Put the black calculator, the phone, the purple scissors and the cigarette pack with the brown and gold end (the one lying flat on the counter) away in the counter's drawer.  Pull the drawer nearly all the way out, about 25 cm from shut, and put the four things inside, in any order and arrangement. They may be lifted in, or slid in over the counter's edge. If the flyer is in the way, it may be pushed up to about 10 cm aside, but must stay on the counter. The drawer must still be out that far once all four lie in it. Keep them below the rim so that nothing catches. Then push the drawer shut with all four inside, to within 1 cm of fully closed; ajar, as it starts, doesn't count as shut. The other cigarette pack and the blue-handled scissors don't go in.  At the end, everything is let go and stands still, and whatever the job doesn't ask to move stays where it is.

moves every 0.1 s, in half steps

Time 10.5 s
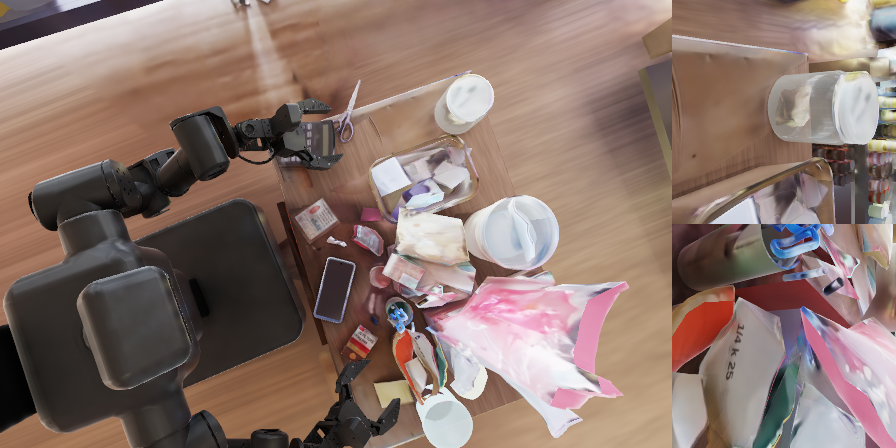C588 R531764170563560549561501421108e412748128 L504761314581555520524500403108e386761277

R490508515498494501500 L482506497493500498500
R479516529495488504500 L464510492485500498500
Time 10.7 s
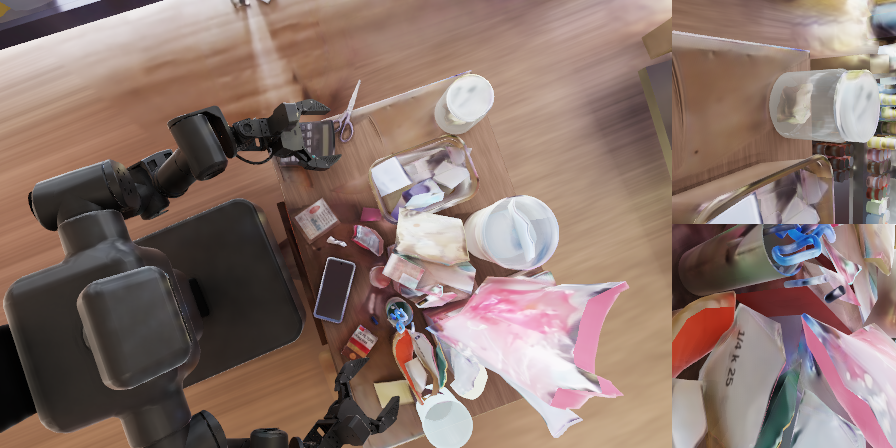C588 R529765172562560550563500422108e412747127 L502762313582555518523497403108e384761275

R457536559490476507500 L425522487470502496500
R441548582486466508500 L397528482458502493500
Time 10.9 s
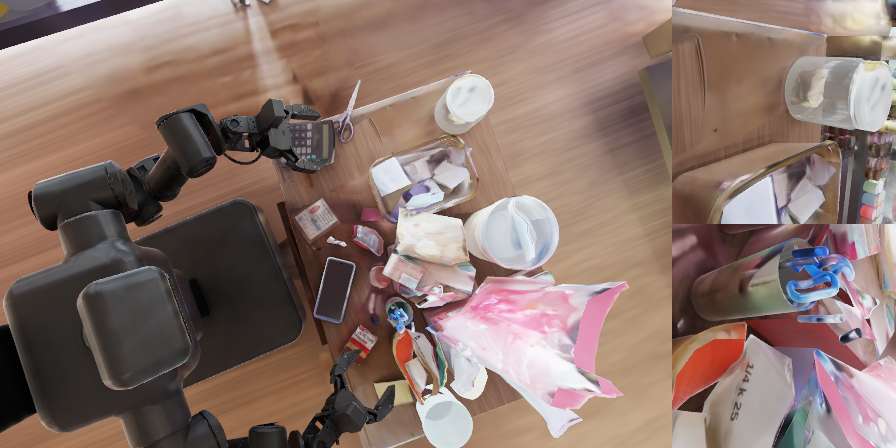C588 R525769178555564553570499429108e413745123 L494764310583554508520483404108e379760270

R430556596484460511500e534472438 L386534494459498495500
R429556598483460511500e556476442 L391532492461498495500e401474460
